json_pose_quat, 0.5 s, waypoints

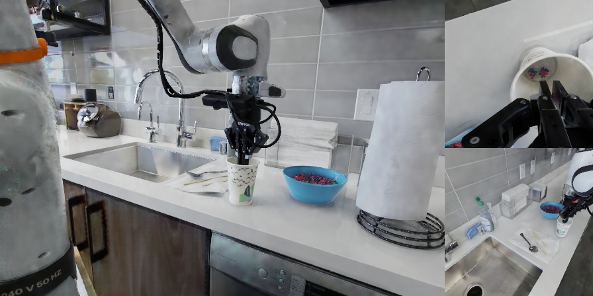R 462 42 112, -2 1 -100, -8 100 1, 11. Camera 6 -419 294, 62 75 -22, 77 -63 3
{"arm": {"position": [0.462, 0.042, 0.112], "rotation": [0.009, 0.039, -0.999, -0.005], "gripper": 0.011}}

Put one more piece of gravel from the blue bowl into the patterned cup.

{"arm": {"position": [0.463, 0.044, 0.106], "rotation": [0.002, 0.030, -1.000, -0.001], "gripper": 0.026}}
